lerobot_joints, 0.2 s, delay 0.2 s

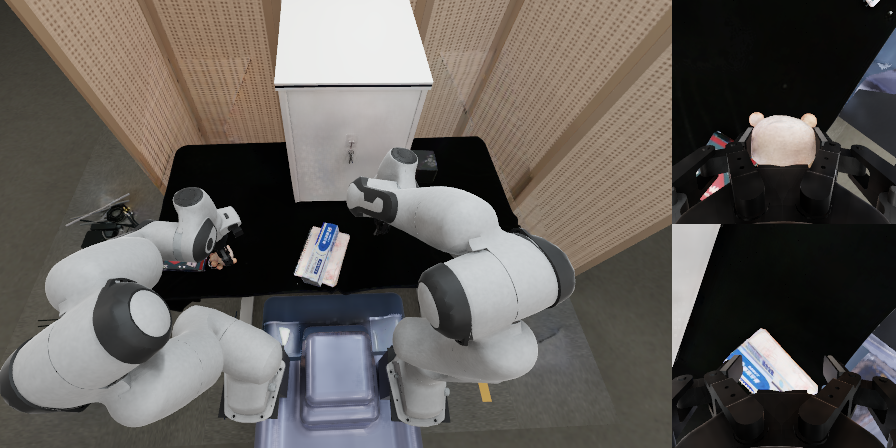R joints -12 -9 30 -146 21 139 11, 425 -95 175, -1 17 -99, -82 -57 -9, 85. L joints -21 -27 50 -165 34 142 7, 315 372 128, 1 0 -100, -82 -57 0, 58. Camera -146 19 1122, 51 -1 -86, 2 -100 2
{"right_j1.pos": -12.5, "right_j2.pos": -8.7, "right_j3.pos": 29.5, "right_j4.pos": -146.1, "right_j5.pos": 20.8, "right_j6.pos": 139.1, "right_j7.pos": 11.3, "right_grip.pos": 100, "left_j1.pos": -21.4, "left_j2.pos": -27.3, "left_j3.pos": 49.8, "left_j4.pos": -165.1, "left_j5.pos": 34.2, "left_j6.pos": 142.0, "left_j7.pos": 7.3, "left_grip.pos": 68}

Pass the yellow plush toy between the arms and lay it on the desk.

{"right_j1.pos": -15.3, "right_j2.pos": -10.8, "right_j3.pos": 25.0, "right_j4.pos": -148.4, "right_j5.pos": 26.5, "right_j6.pos": 140.6, "right_j7.pos": 13.7, "right_grip.pos": 100, "left_j1.pos": -22.7, "left_j2.pos": -27.8, "left_j3.pos": 51.2, "left_j4.pos": -164.9, "left_j5.pos": 35.4, "left_j6.pos": 141.4, "left_j7.pos": 6.4, "left_grip.pos": 21}
